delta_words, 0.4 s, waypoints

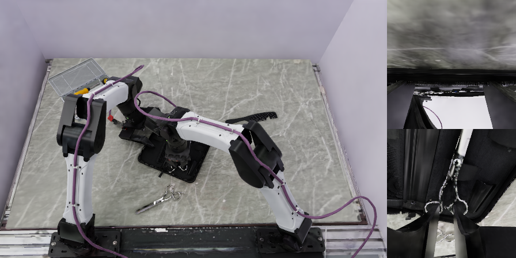R -15 930 420, 8 98 16, 99 -6 -12, 18. L -103 946 535, 34 93 -14, 35 1 94, 88. Camera 960, 3 86 51, 100 -4 0

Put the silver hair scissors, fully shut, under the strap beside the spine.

R right 7 down 5 away 16 tipaway 3 tipright 1 close 18 L left 12 down 26 near 10 tipnear 3 tipleft 4 open 1
